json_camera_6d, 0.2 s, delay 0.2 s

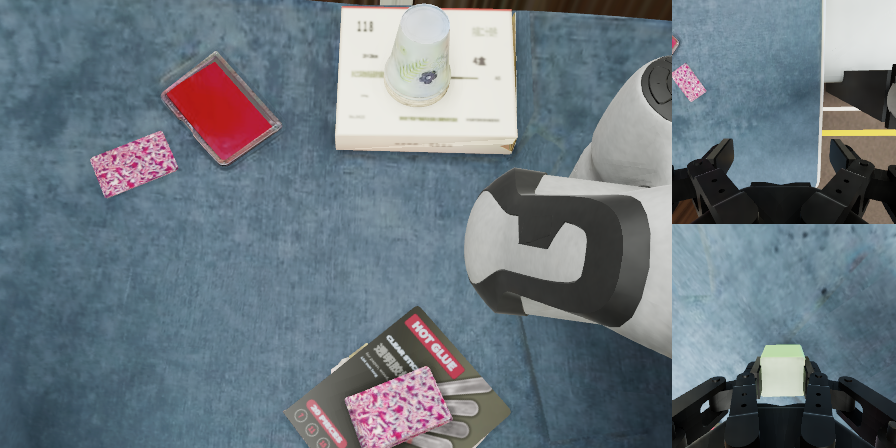R 231 51 834, 0 42 91, 76 59 -27, 32. L -299 34 562, 0 39 92, -13 91 -38, 85. Camera 845, 0 -42 -91
{"right": {"position": [0.231, 0.051, 0.834], "rotation": [0.652, -0.690, 0.316, 0.759, 0.593, -0.271], "gripper": 0.032}, "left": {"position": [-0.299, 0.034, 0.562], "rotation": [0.992, 0.115, -0.053, -0.127, 0.914, -0.385], "gripper": 0.085}}

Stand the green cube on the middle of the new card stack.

{"right": {"position": [0.168, 0.090, 0.801], "rotation": [0.651, -0.689, 0.317, 0.759, 0.592, -0.273], "gripper": 0.000}, "left": {"position": [-0.299, 0.034, 0.562], "rotation": [0.992, 0.115, -0.053, -0.127, 0.914, -0.385], "gripper": 0.085}}
